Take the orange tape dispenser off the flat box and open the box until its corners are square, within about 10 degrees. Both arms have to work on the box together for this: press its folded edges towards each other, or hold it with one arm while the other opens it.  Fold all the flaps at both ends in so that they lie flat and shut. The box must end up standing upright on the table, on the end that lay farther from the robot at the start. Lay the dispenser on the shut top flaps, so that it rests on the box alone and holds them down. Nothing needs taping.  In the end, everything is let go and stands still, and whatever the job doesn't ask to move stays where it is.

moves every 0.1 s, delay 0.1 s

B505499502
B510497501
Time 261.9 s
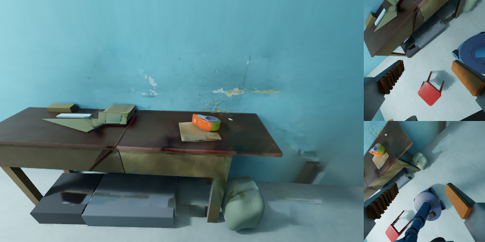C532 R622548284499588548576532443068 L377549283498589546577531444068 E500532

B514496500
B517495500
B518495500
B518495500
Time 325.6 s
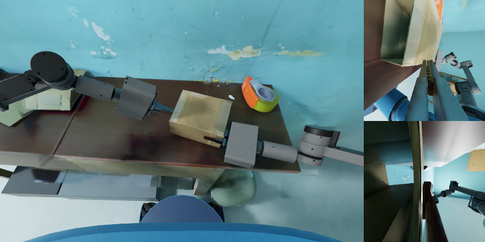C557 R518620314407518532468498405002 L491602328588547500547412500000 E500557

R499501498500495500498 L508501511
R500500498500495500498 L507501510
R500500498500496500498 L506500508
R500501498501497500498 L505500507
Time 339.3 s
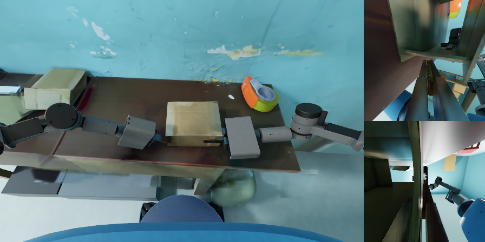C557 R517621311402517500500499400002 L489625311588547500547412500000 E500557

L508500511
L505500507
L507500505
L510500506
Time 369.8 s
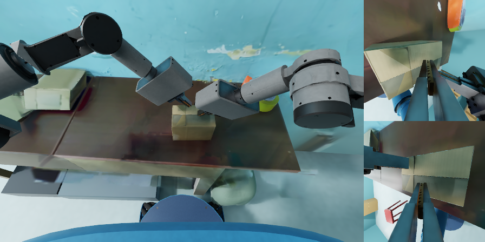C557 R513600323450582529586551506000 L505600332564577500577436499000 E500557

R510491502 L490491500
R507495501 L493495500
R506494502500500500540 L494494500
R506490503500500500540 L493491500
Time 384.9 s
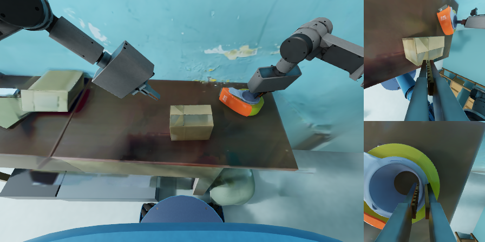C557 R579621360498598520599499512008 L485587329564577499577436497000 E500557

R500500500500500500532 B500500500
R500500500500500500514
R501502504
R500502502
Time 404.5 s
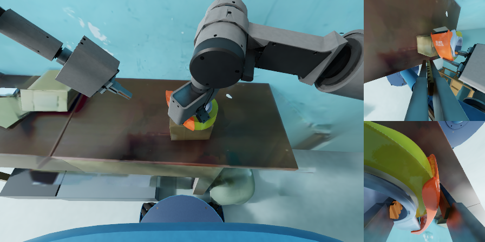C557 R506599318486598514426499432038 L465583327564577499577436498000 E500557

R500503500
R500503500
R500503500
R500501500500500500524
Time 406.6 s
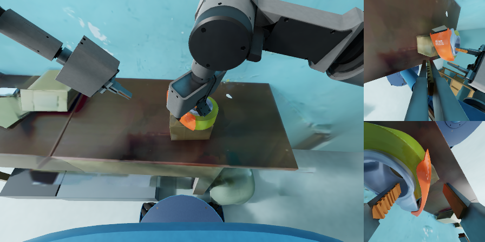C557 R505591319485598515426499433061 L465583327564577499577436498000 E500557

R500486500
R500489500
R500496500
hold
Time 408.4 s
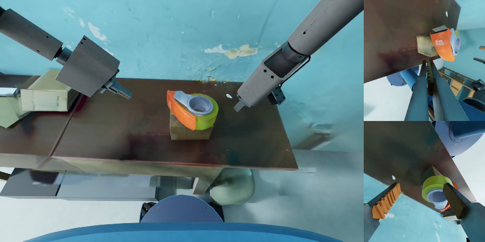C557 R543578317485598515426499433061 L465583327564577499577436498000 E500557

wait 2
L500501500500500500540
L500501500500500500540
L500500500500500500540
L500500500500500500528
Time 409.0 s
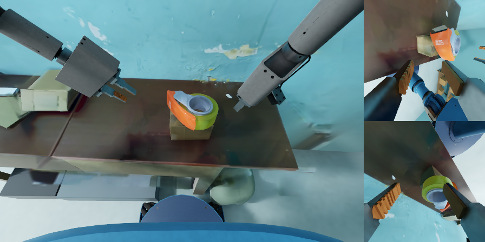C557 R543578317485598515426499433061 L465583327564577499577436498048 E500557

L500501500500500500511
hold
hold
hold
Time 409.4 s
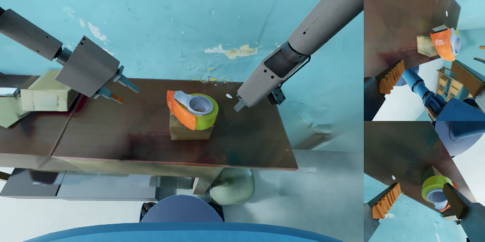C557 R543578317485598515426499433061 L465583327564577499577436498067 E500557

hold
hold
hold
hold
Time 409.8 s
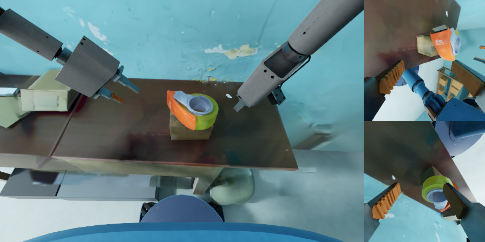C557 R543578317485598515426499433061 L465583327564577499577436498067 E500557

hold
hold
hold
hold
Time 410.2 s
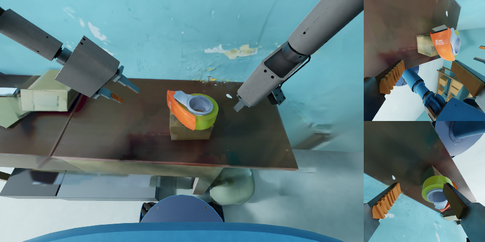C557 R543578317485598515426499433061 L465583327564577499577436498067 E500557

hold
hold
hold
hold
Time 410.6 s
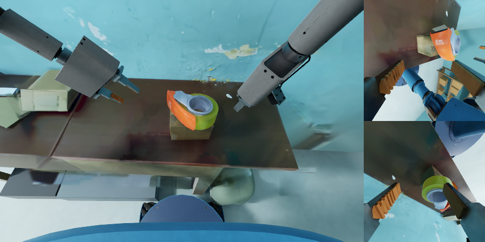C557 R543578317485598515426499433061 L465583327564577499577436498067 E500557

done
